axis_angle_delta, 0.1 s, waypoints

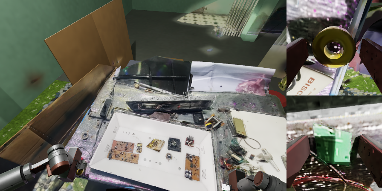R 190 -461 22, 0 -1 -100, 94 -34 0, 54. L 313 379 25, 1 1 -100, -100 4 -1, 57. Base. Camera 62 -2 922, 70 -1 -72, -1 -100 0

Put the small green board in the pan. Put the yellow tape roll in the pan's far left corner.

right position: 0.1 0.0 -0.1; rotation: -0.13 -0.19 -0.97 0.1; gripper: 5.3
left position: 0.0 0.0 -0.2; rotation: -0.16 0.27 0.95 0.4; gripper: 5.7
base: 0.0 0.0 0.0
